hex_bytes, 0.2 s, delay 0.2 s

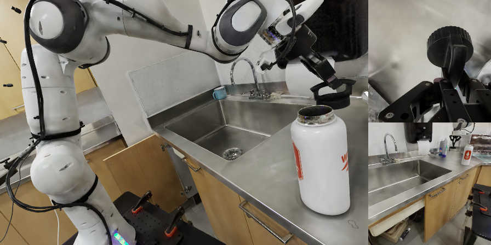R 342 171 463, 45 87 -17, 35 1 94, 17. Camera 400, -10 31 95, 95 32 0

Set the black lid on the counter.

8A2835953800800800FFE
